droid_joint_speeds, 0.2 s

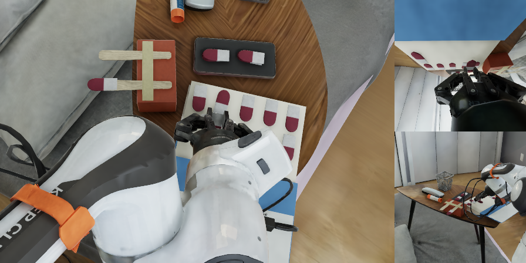R joints 77 -25 -125 -112 28 148 -70, 492 -510 38, 68 2 -73, 7 99 10, 25. Camera 299 -480 629, 27 0 -96, 10 -99 3

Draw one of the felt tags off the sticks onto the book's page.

[-0.04, 0.01, 0.04, -0.02, 0.01, 0.04, 0.00, 1.00]
